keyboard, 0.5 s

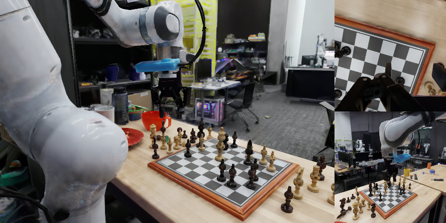R 8 199 701, 0 99 -13, -84 7 54, 58. Camera 396, 0 25 97, 100 1 0

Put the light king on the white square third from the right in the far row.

> d109 f15 w30 i4
